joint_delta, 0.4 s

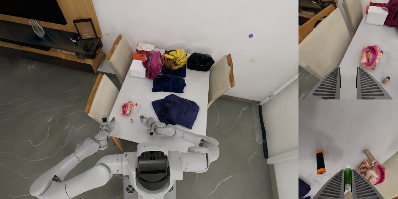R joints -29 -45 -62 -131 -90 18 58, 448 62 73, 59 41 -70, -25 91 33, 16. L joints 125 68 -47 -153 -94 21 53, 400 309 181, 73 5 -68, 7 -100 0, 40. Camera -119 20 1330, 51 -2 -86, -3 -100 1

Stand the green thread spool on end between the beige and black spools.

R506561407520313610558497 L500500500500500500500501
